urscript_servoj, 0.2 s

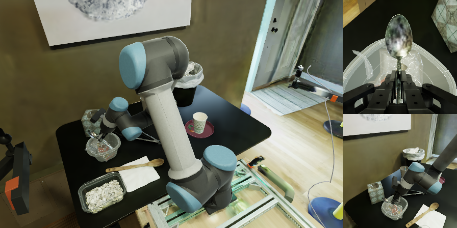R joints -166 -59 122 -181 -75 -27, 529 334 115, 37 36 -86, 70 -71 0, 6. Camera -355 387 852, 72 -39 -58, -47 -88 1
servoj([-2.9033, -1.0346, 2.1374, -3.1533, -1.3017, -0.4782])
rq_move(238)

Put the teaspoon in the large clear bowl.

servoj([-2.9038, -0.9922, 2.1413, -3.1963, -1.3019, -0.4788])
rq_move(255)
